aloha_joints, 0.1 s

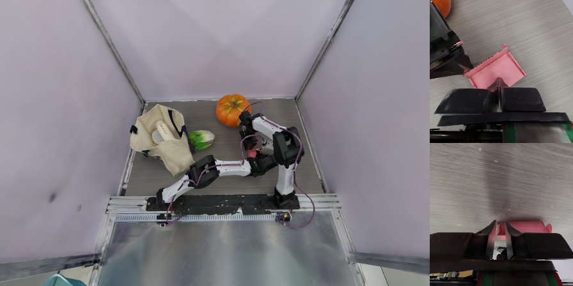R joints 22 114 83 -55 1 12, 320 -168 34, 6 1 -100, 19 -98 0, 22. L joints -75 139 108 -14 -43 -34, 250 -237 44, 78 -33 -53, -39 -92 0, 0. Camera -170 16 951, 50 2 -87, -1 -100 -3
[-1.301, 2.419, 1.877, -0.239, -0.744, -0.585, 0.00, 0.391, 1.987, 1.441, -0.968, 0.013, 0.203, 0.25]

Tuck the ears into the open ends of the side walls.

[-1.305, 2.426, 1.897, -0.269, -0.735, -0.581, 0.00, 0.418, 2.002, 1.459, -0.975, 0.017, 0.233, 0.26]
